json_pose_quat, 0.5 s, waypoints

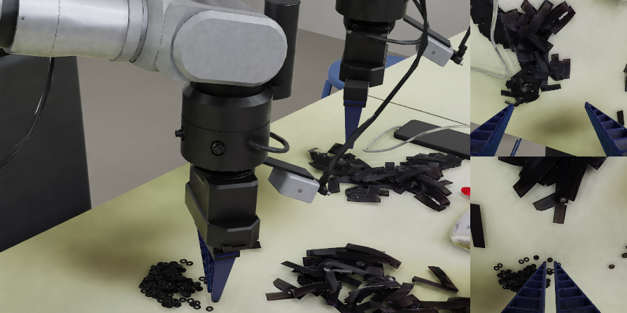R 353 -39 18, 0 0 -100, 86 -50 0, 13. L 314 276 94, 0 0 -100, 49 -87 0, 102. Camera 829 -537 525, -60 66 -45, 74 67 0
{"right": {"position": [0.353, -0.039, 0.018], "rotation": [0.001, 0.867, 0.499, 0.000], "gripper": 0.013}, "left": {"position": [0.314, 0.276, 0.094], "rotation": [0.001, -0.967, -0.254, 0.000], "gripper": 0.102}}

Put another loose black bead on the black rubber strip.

{"right": {"position": [0.353, -0.039, 0.012], "rotation": [0.000, 0.868, 0.496, 0.002], "gripper": 0.005}, "left": {"position": [0.313, 0.276, 0.094], "gripper": 0.103}}
